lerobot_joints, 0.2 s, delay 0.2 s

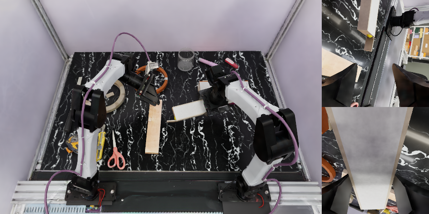R joints 19 98 75 -53 5 92, 342 -165 108, 27 0 -96, -92 -29 -26, 64. L joints -18 128 112 -75 66 20, 335 46 164, -28 -86 -42, -41 -28 87, 62. Camera -174 7 949, 52 2 -85, 1 -100 -2
{"right_j1.pos": 18.5, "right_j2.pos": 97.8, "right_j3.pos": 75.1, "right_j4.pos": -52.8, "right_j5.pos": 4.9, "right_j6.pos": 91.6, "right_grip.pos": 74, "left_j1.pos": -17.8, "left_j2.pos": 128.2, "left_j3.pos": 111.8, "left_j4.pos": -75.4, "left_j5.pos": 65.7, "left_j6.pos": 19.5, "left_grip.pos": 71}

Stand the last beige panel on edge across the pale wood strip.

{"right_j1.pos": 24.8, "right_j2.pos": 92.0, "right_j3.pos": 70.7, "right_j4.pos": -41.6, "right_j5.pos": 4.0, "right_j6.pos": 93.7, "right_grip.pos": 27, "left_j1.pos": -17.7, "left_j2.pos": 127.0, "left_j3.pos": 111.9, "left_j4.pos": -74.2, "left_j5.pos": 66.1, "left_j6.pos": 19.3, "left_grip.pos": 72}
